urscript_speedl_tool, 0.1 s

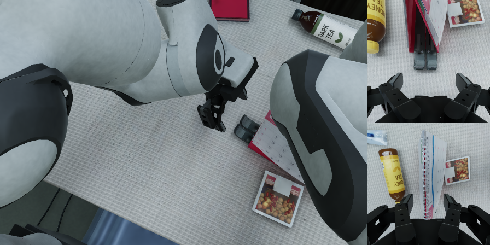R 249 656 247, 0 100 0, -56 0 -83, 50. L 108 805 327, 37 89 -26, -56 -1 -83, 85. Camera 885, 0 94 35, 100 0 0

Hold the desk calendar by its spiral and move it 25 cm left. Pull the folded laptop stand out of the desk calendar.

speedl(in_tool([0.024, -0.013, 0.080, 0.00, 0.00, 0.00]), a=5) # right
rq_move(140) # right
speedl(in_tool([0.009, -0.029, 0.056, 0.06, 0.03, 0.03]), a=5) # left
rq_move(33) # left
